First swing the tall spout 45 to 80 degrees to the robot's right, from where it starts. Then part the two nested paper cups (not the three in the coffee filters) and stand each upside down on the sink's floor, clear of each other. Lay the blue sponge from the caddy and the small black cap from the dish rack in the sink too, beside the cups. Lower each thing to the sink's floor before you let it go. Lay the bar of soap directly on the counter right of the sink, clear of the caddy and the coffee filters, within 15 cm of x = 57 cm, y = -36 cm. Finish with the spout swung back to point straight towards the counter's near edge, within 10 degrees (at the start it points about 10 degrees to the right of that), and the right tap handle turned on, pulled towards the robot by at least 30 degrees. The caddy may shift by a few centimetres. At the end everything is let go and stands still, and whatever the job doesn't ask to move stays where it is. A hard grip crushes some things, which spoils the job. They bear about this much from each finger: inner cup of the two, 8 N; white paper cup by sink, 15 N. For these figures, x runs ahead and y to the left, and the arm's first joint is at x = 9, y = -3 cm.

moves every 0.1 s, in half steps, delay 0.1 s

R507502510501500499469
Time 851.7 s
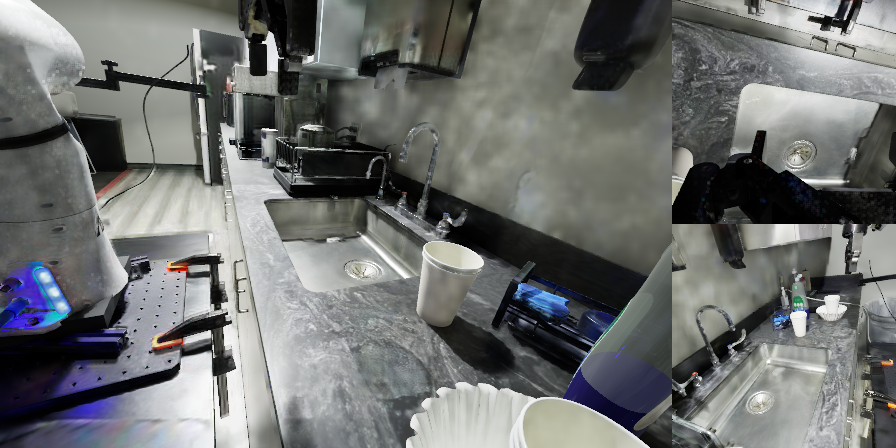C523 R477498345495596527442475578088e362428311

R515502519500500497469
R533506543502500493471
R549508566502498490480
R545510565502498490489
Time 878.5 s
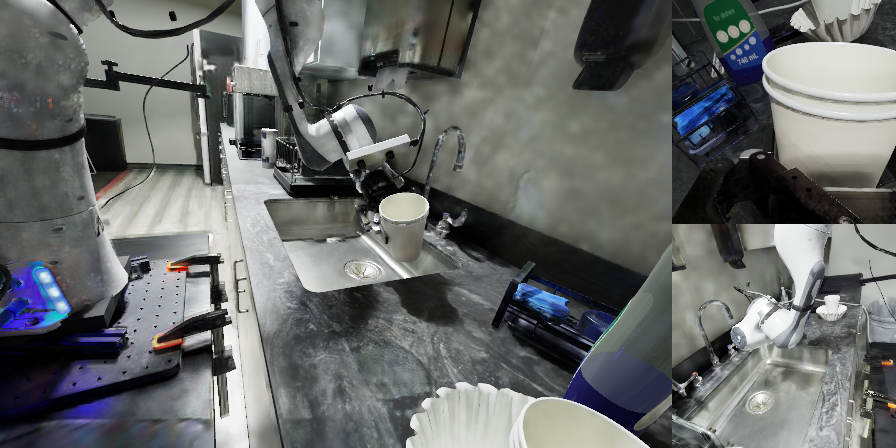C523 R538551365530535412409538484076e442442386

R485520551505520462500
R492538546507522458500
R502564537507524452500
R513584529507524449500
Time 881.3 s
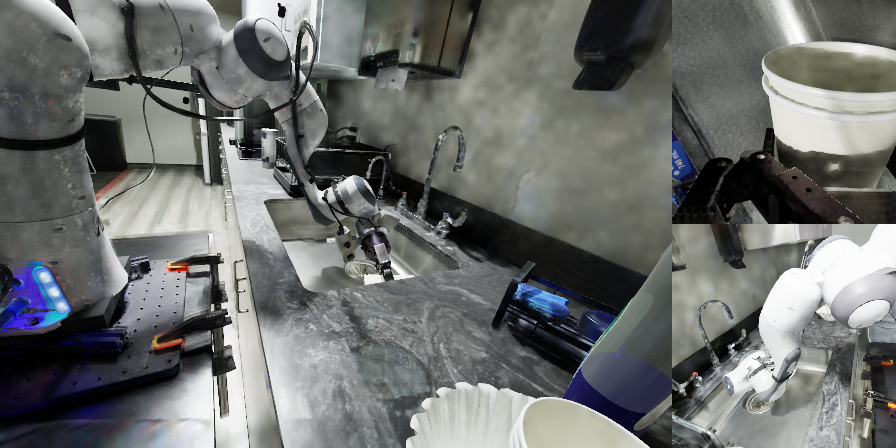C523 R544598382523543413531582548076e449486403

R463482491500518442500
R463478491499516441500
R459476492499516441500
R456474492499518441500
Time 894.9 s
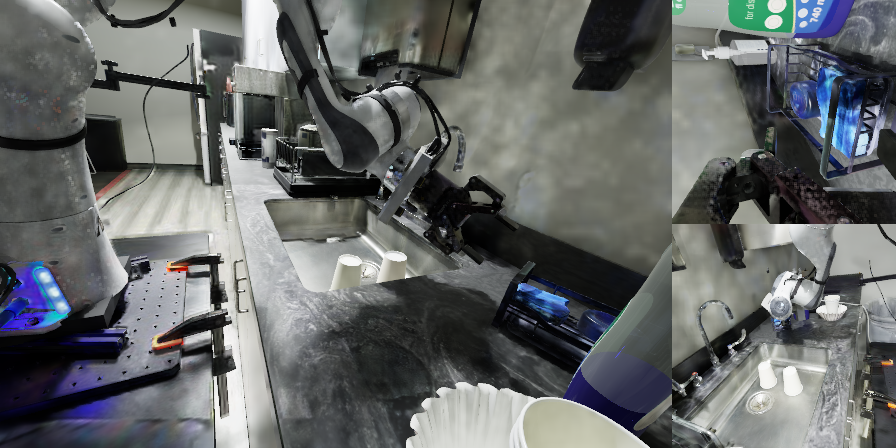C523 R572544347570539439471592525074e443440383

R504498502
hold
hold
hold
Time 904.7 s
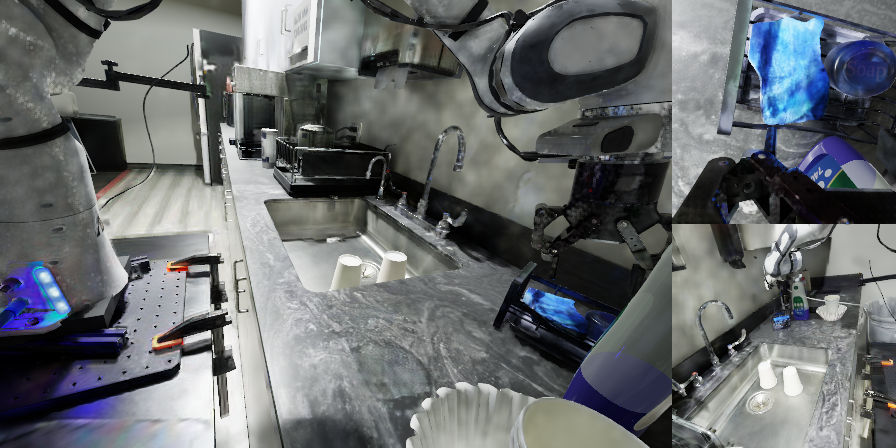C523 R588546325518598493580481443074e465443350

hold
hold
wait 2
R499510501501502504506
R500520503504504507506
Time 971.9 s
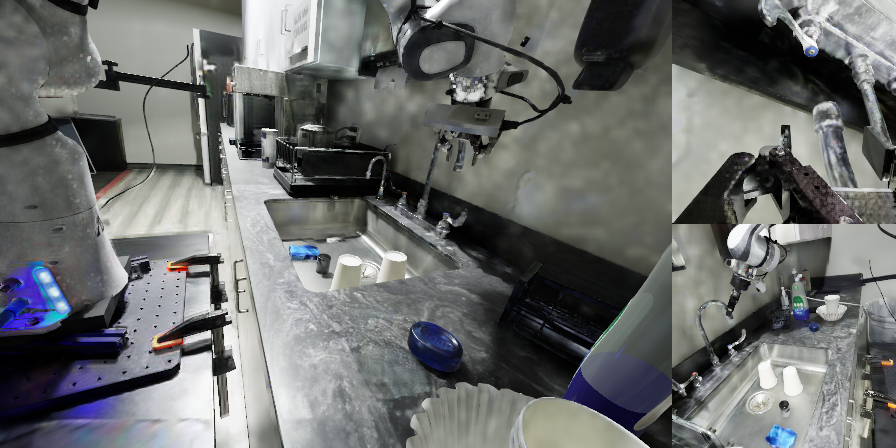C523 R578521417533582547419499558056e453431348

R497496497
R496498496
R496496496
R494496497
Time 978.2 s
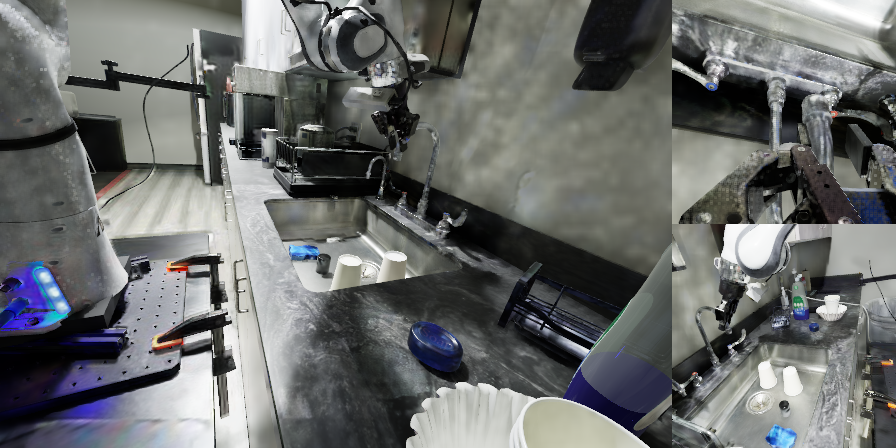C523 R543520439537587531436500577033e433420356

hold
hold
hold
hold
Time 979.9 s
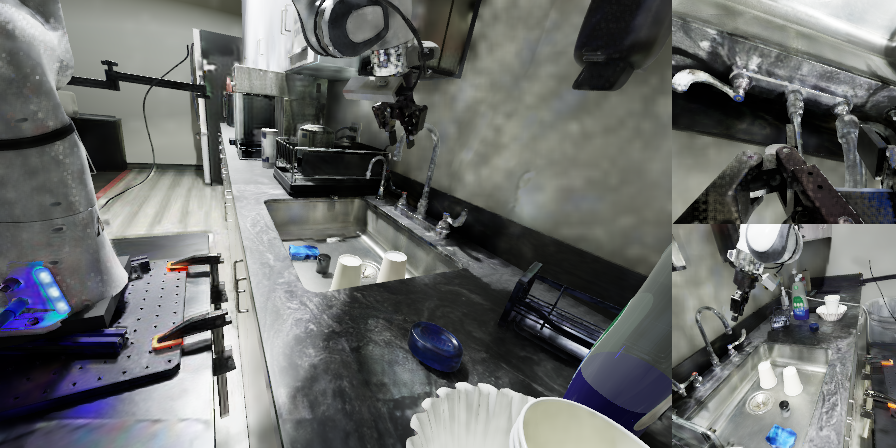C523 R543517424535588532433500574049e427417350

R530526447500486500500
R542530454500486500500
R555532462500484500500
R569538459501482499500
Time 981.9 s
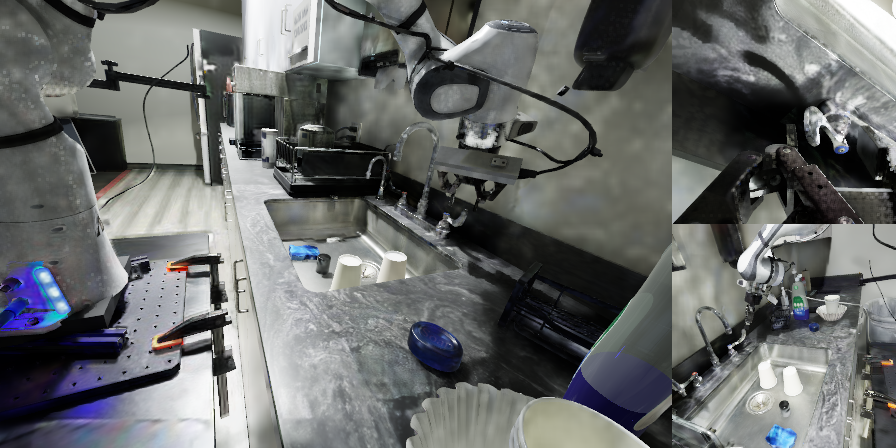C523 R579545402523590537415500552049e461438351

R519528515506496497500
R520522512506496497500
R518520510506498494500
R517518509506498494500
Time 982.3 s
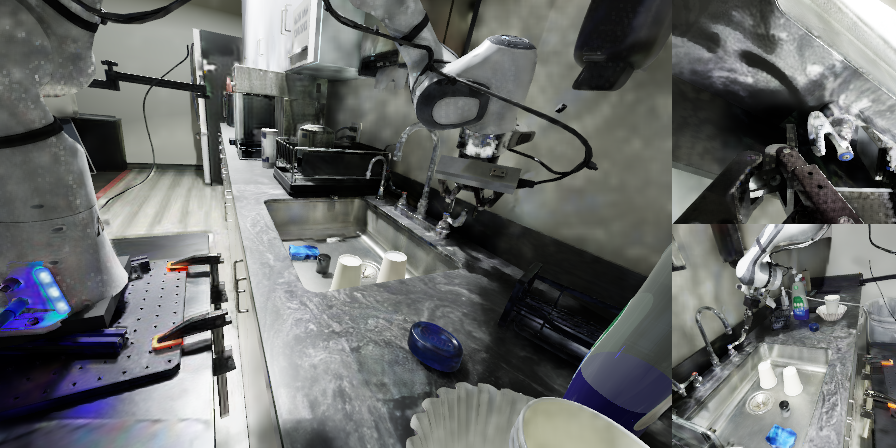C523 R581549403522590538414500552049e463441352

R515518510506498494500
R517518509506498494500
R515512507506498494500
R515508505506500494500
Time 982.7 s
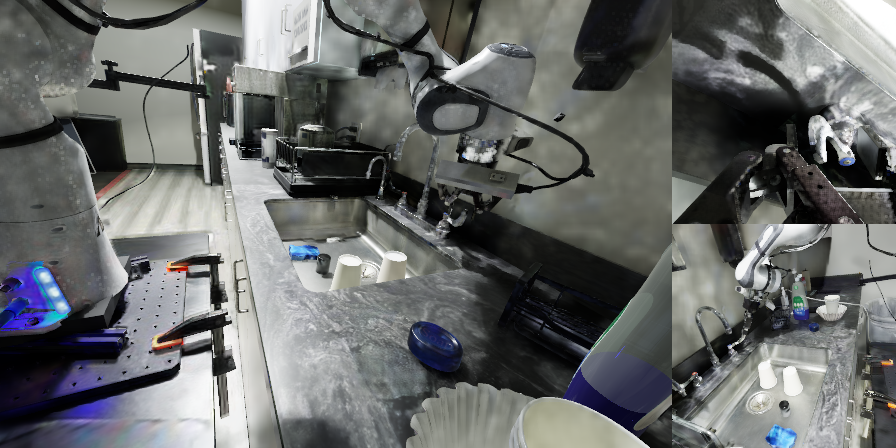C523 R581551405522590538414499551049e464443352

R514504503506500494500
R513502502506500494500
R513502502506500494500
R510502502506500494500
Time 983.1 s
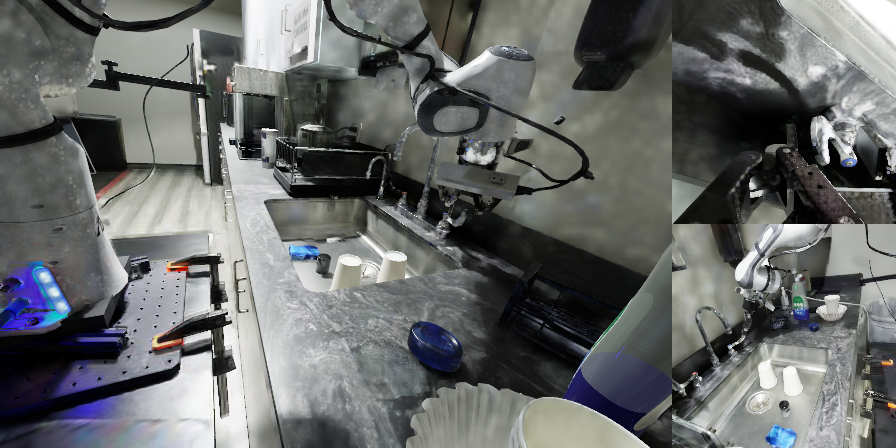C523 R582552405522590539414499551049e465444352

R511502500504500496500
R507504499
R506502500
hold
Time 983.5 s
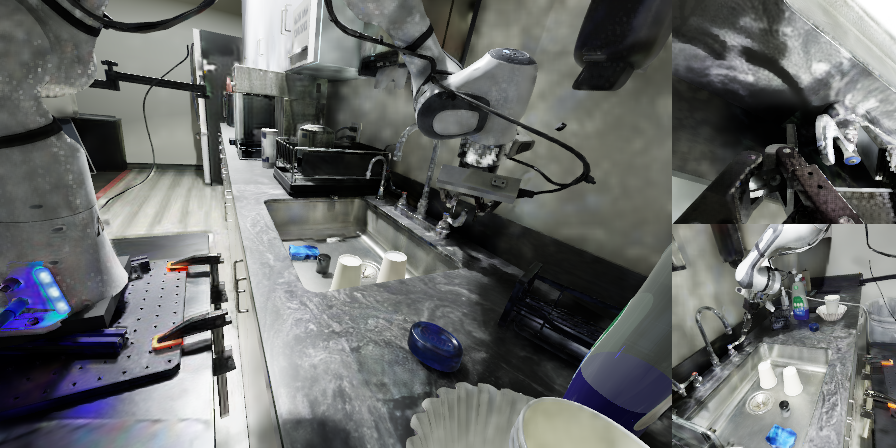C523 R583552405523589540414499551049e466444352

hold
hold
hold
R499500499499500499488
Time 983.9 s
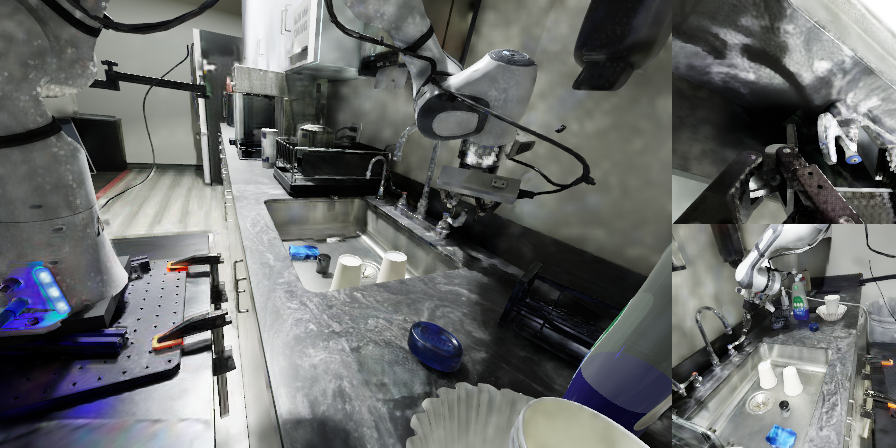C523 R583552405523588541414500551049e466445352

R499500499500500500488
R489500500500504500490
R480500502500506500500
R460502508500514500500
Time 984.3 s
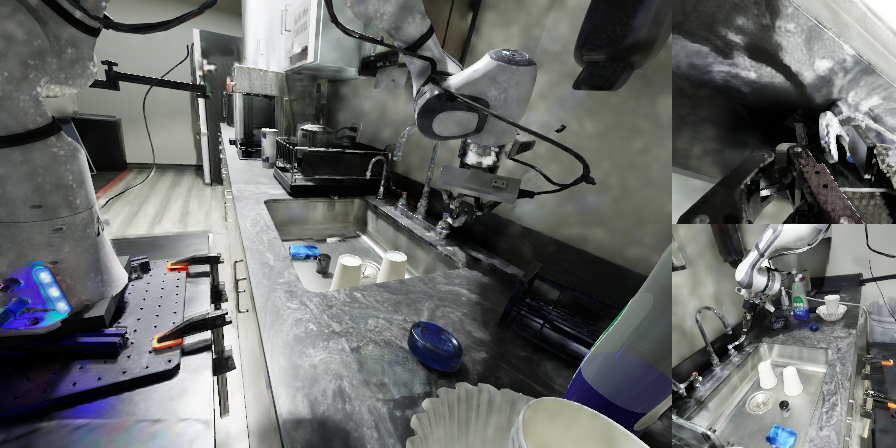C523 R584552405524588541414500551036e466444352

R440500513499522501500
R425496519497526503500
R419490522497528503500
R420486521498526504500
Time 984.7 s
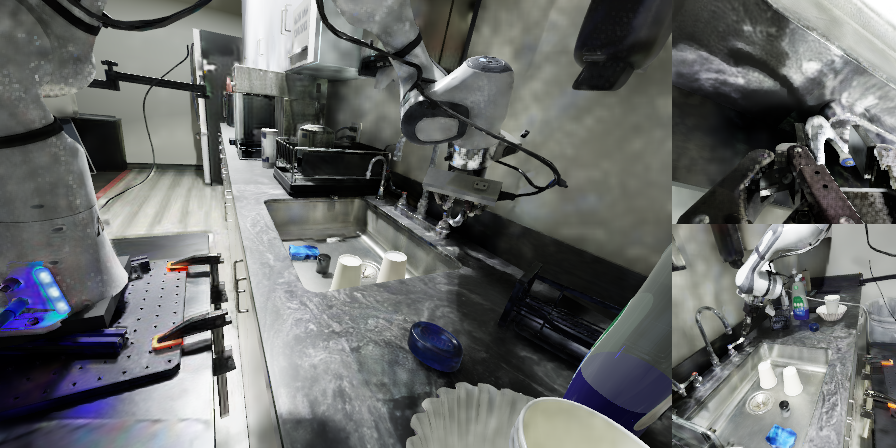C523 R580554408529587539419501558037e464443354

R433486511498520504500
R442486506498518504500
R452488502498516504500
R458488502498516504500
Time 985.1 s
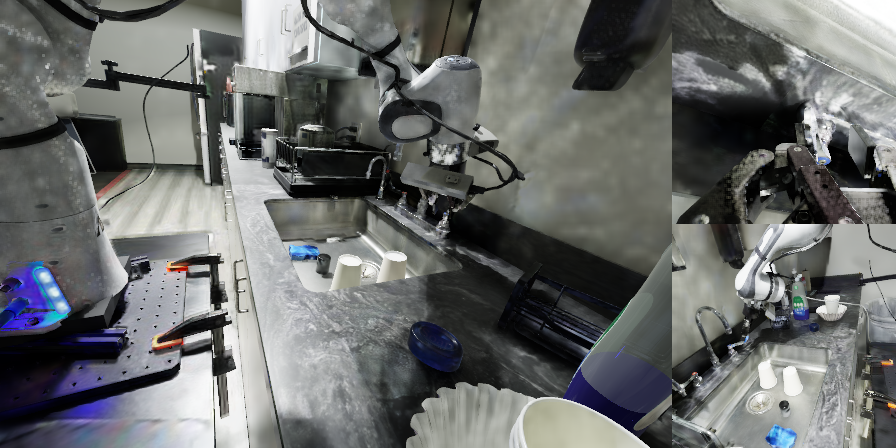C523 R573553412532587537423500564037e460439356

R460488502498516504500
R462488503497514503500
R466488499497512503500
R466488502497512503500
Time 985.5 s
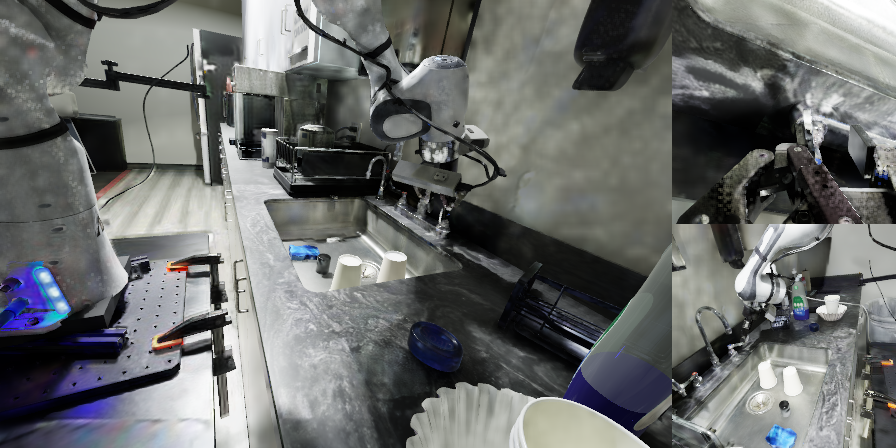C523 R571553414533587535427500568037e458438358

R466488502498512504500
R470488501498510504500
R473488498497508503500
R478490494497506503500
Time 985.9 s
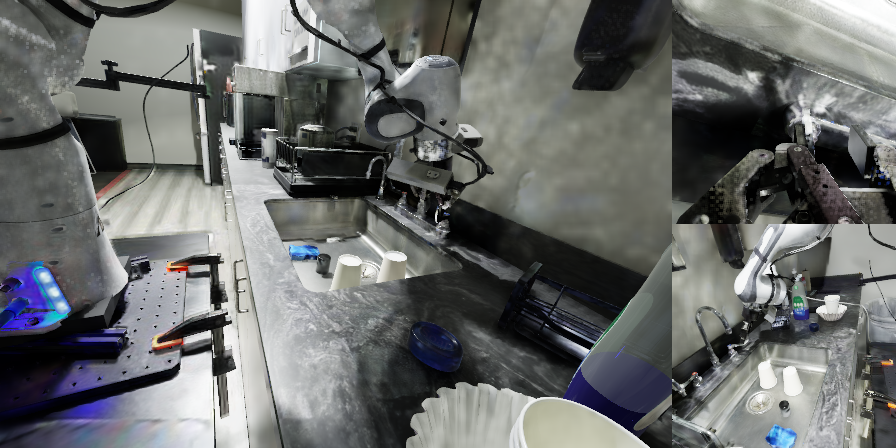C523 R569553415534588534429500570037e457437359

R479490492
R479490492
R480490491
R482490493
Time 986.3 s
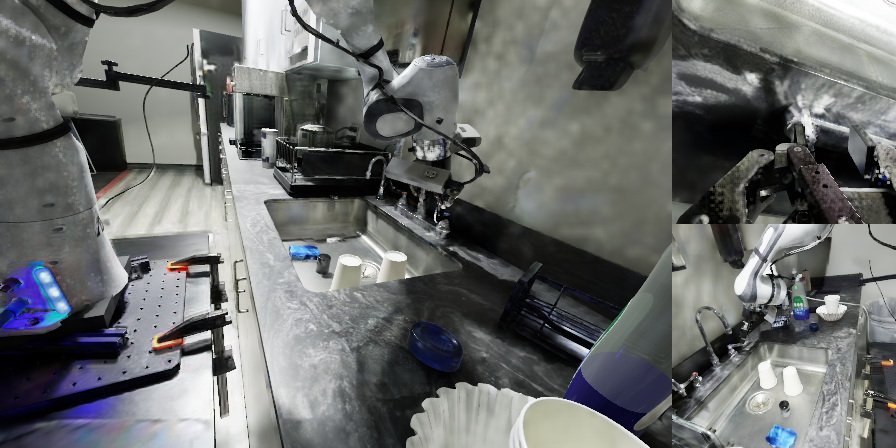C523 R568553415534588534430500571037e456436360

R486492494
R492496497
R496498498
hold
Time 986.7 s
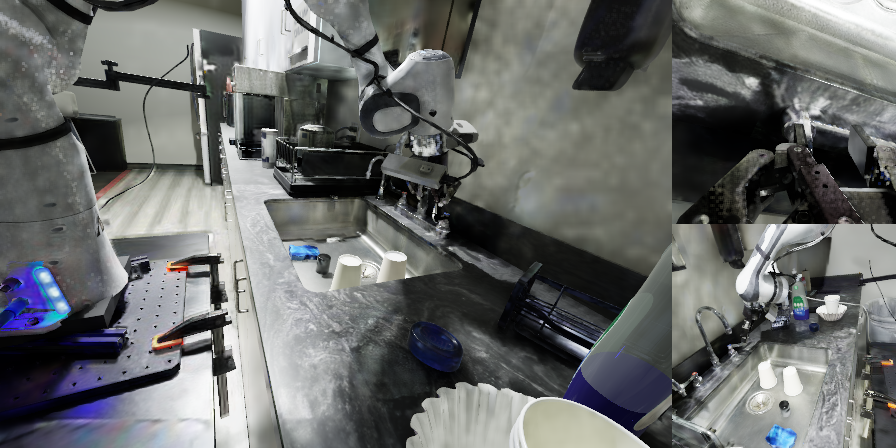C523 R566552414534588532431500572037e454435360

R503504500
R504504502
R504504502
R504504502
R504502502
R504502502
R504502502
R504502502
R504502502
R504502502
R504502502
R504502502
R504502502
R504502502
hold
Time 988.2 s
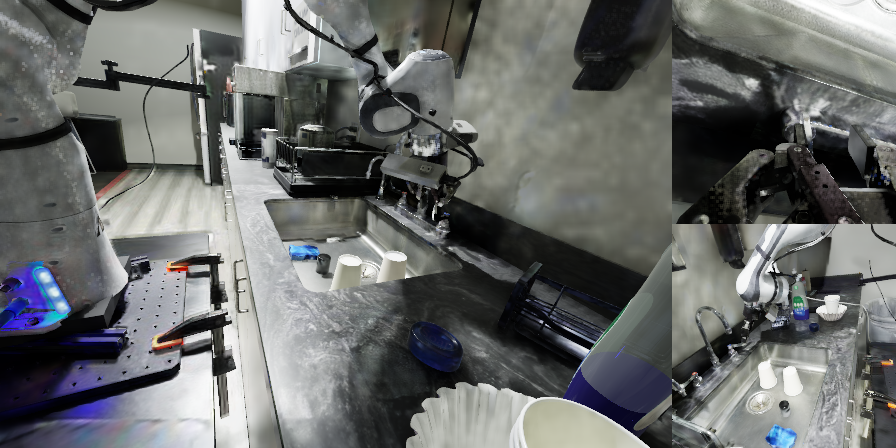C523 R566552414534588532431500572037e454435360

R500500500500500500520
R500500500500500500520
R499500499500500500518
R499500499500500500509
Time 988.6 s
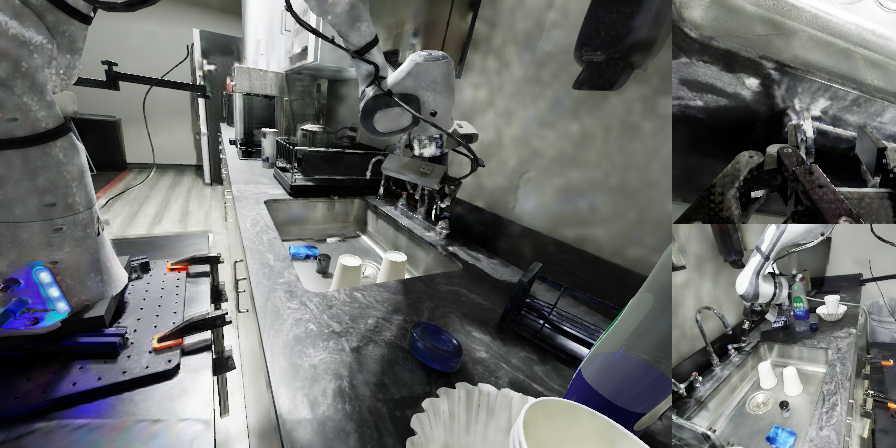C523 R566552414534588532431500572052e454435360

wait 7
R496490496
R493482493
R483454483
R474426473
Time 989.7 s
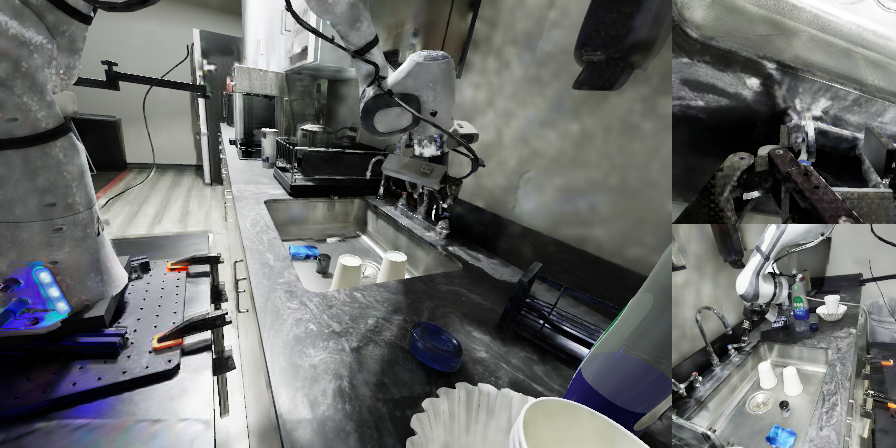C523 R566552414534588532431500572057e453434359

R461390460
R450364448
R448362445
R446370446
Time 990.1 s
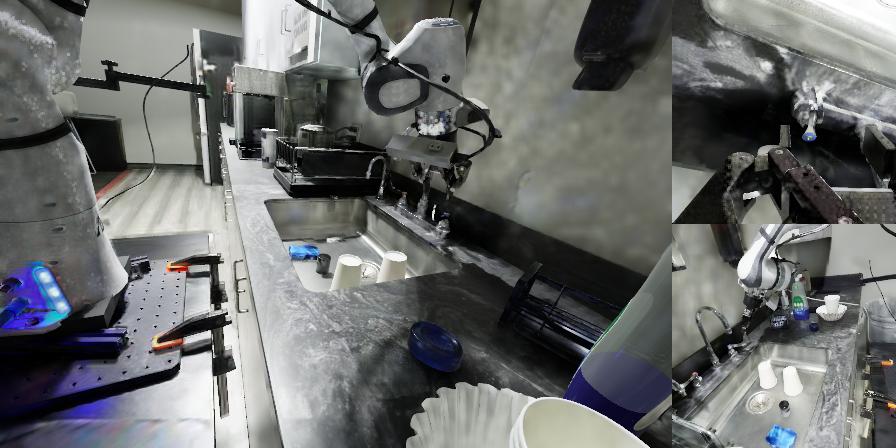C523 R566538409535588532430501572057e447428356

R450402459
R457432469
R465466484
R475488494
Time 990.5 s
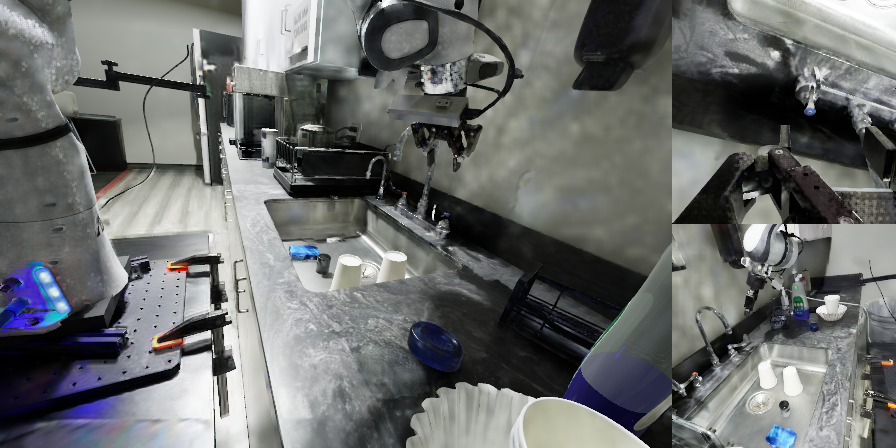C523 R562523403534588533430501572057e438421350

R480498500
R484500501
R487498501
R487496501
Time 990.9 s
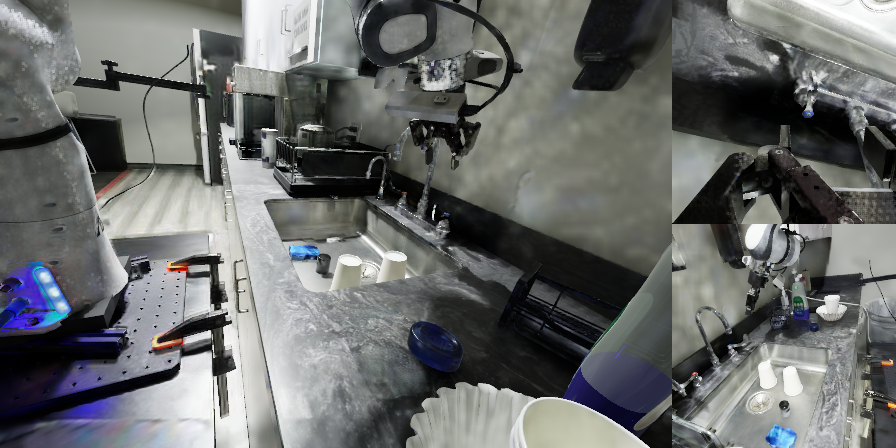C523 R561523402534588532430500572057e436420349

R489494503
R491492503
R493494501
R497496500
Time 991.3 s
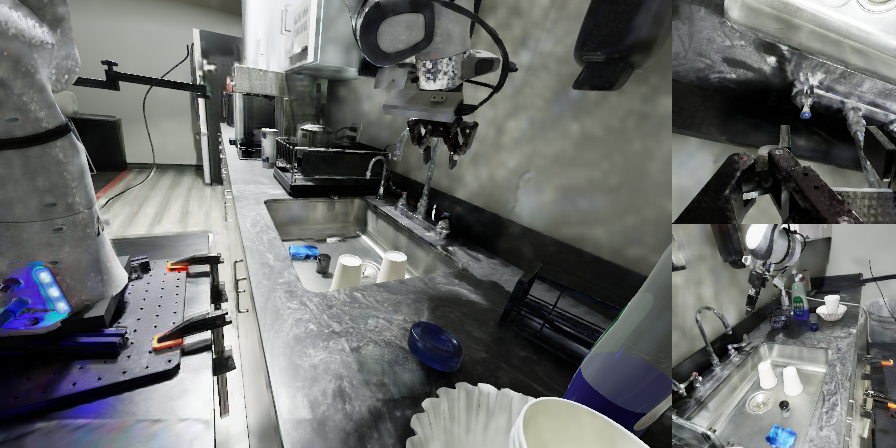C523 R559522402534589532431500572057e435420349

hold
hold
R504502499
hold
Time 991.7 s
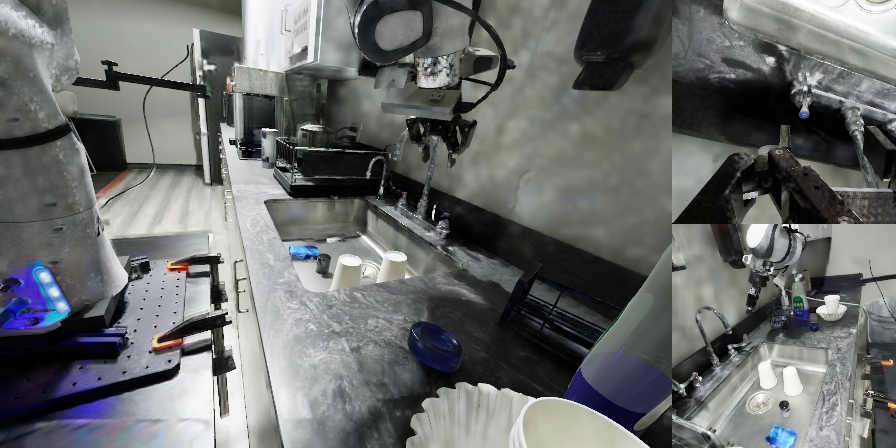C523 R559522402534589532431500572057e435420349

hold
hold
hold
hold
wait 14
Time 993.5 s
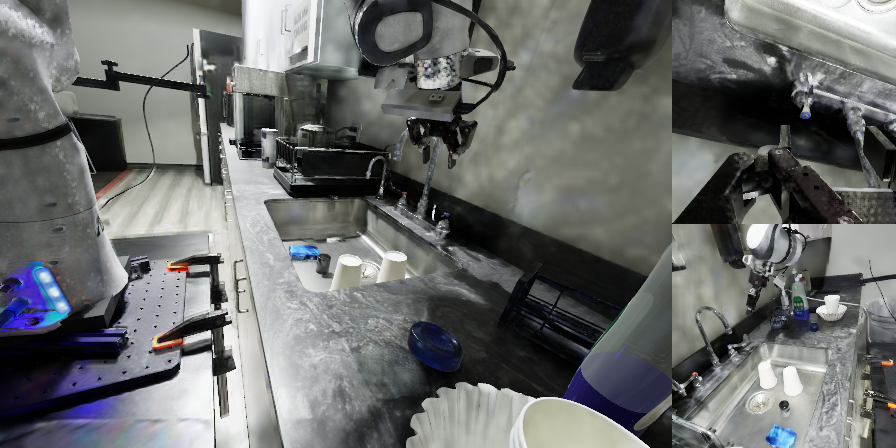C523 R559522402534588532431500572057e435420349

hold
hold
hold
hold
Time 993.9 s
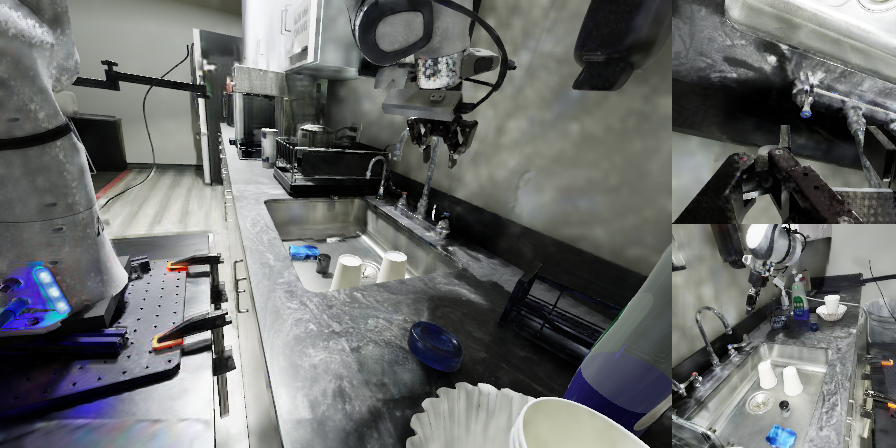C523 R559522402534588532431500572057e435420349

done
